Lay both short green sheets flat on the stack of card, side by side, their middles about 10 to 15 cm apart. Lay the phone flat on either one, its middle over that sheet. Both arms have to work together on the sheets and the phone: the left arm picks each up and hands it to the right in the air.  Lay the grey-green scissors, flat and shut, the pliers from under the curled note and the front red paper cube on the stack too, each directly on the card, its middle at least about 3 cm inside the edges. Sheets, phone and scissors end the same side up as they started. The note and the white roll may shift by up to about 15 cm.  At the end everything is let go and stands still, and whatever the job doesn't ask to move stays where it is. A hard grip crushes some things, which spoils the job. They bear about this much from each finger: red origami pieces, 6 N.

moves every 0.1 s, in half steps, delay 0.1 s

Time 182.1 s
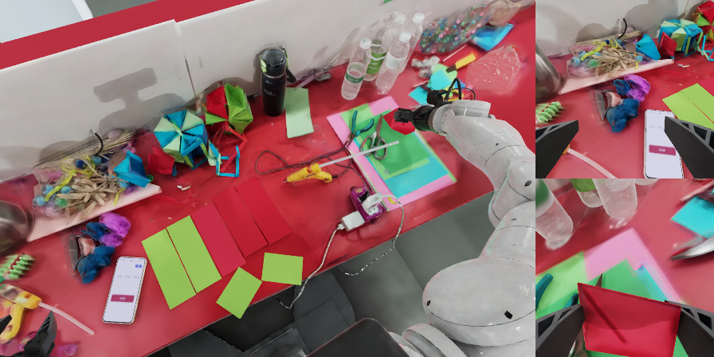C564 R611708404484576563598521500067e609621296 L385671258494559581600500508090e457659176

R524512483495504497500e483566471
R532514481495506497500e488548476
R541516478495508497500
R533516479495506497500
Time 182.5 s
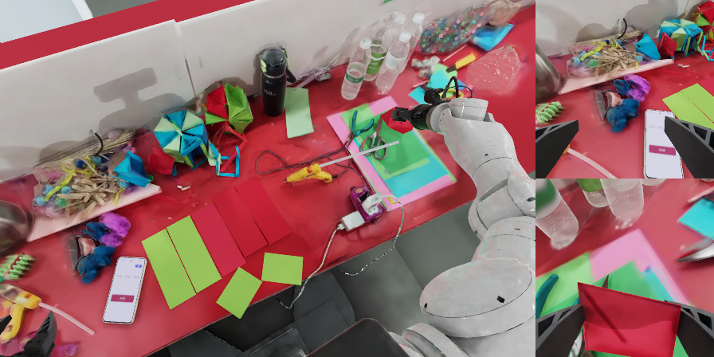C564 R609707405483576563598522500067e606629293 L385671258494559581600500508090e457659176

R528516481494502495500
R528516481494502495500
R526516480494502495500
R527518478495502493500
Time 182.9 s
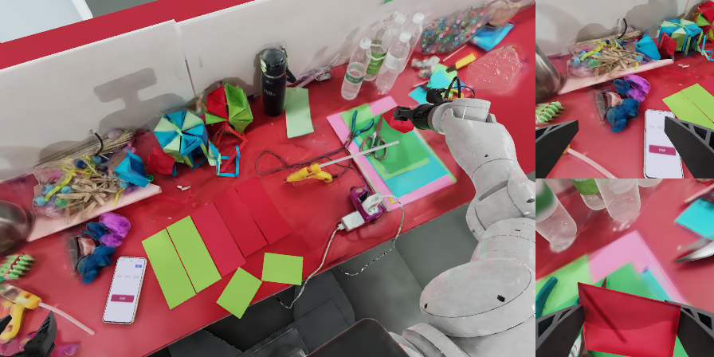C564 R611708405483576563597522499067e606629293 L385671258494559581600500508090e457659176

R518512487
R508506493
R505502496
R505502496
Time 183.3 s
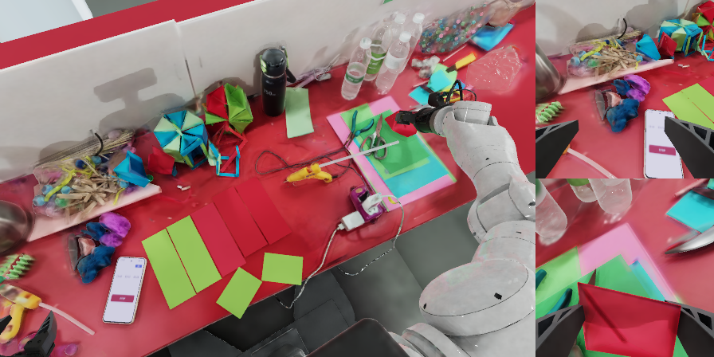C564 R613709403485577562598520498067e607630292 L385671258494559581600500508090e457659176

hold
hold
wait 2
R502504501
R500506500
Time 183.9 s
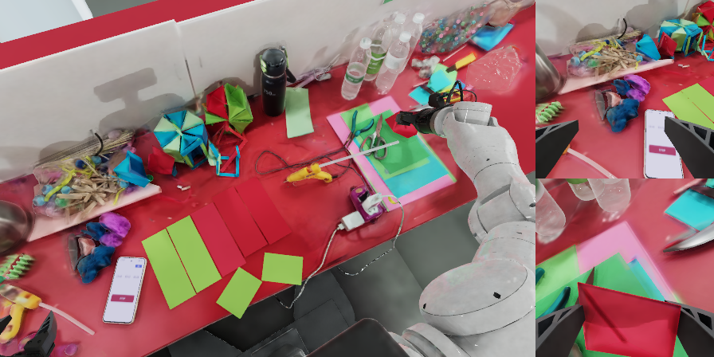C564 R613710402486577562598520498067e607630292 L385671258494559581600500508090e457659176

R498508499
R498510499
R498510499
R496510500
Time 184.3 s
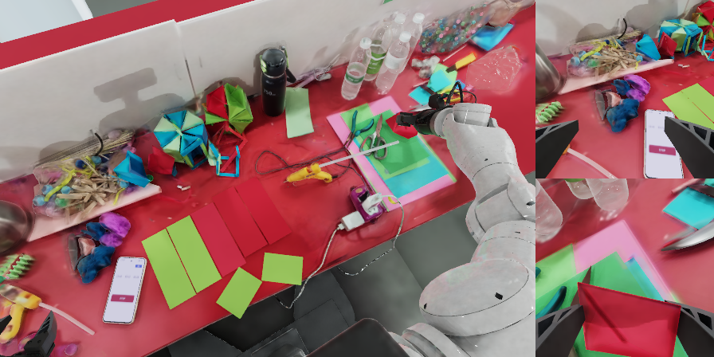C564 R614711402486577562598519498067e606630292 L385671258494559581600500508090e457659176

R496512500
R497508501
R498508499
R498508499
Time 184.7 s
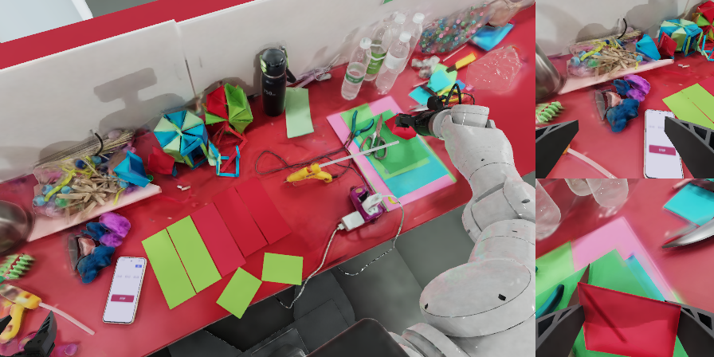C564 R614712403486577562598519498067e605631293 L385671258494559581600500508090e457659176

R496510498
R497506501
R500500500
hold
